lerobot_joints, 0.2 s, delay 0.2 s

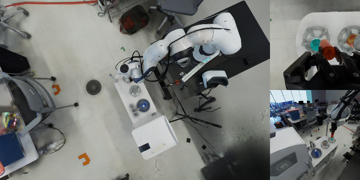R joints -10 68 0 -84 -1 149 -10, 634 -99 174, -8 2 -100, -2 100 2, 33. Camera 683 155 1511, -3 -8 -100, -92 40 0
{"j1.pos": -9.6, "j2.pos": 68.0, "j3.pos": 0.4, "j4.pos": -84.3, "j5.pos": -1.3, "j6.pos": 148.6, "j7.pos": -10.2, "grip.pos": 38}

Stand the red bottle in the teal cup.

{"j1.pos": -9.7, "j2.pos": 70.8, "j3.pos": -0.6, "j4.pos": -78.5, "j5.pos": -2.1, "j6.pos": 145.1, "j7.pos": -11.0, "grip.pos": 0}
